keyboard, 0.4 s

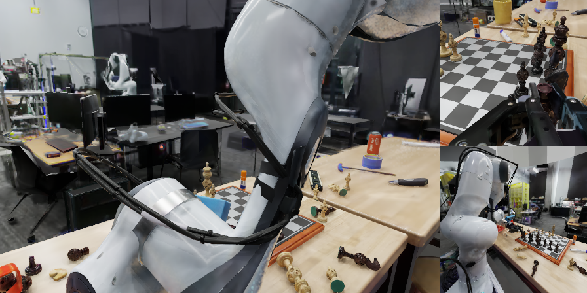R 31 312 519, 49 22 84, 86 1 -50, 16. Camera 412, 1 24 97, 100 -3 0

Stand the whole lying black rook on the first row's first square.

> x15
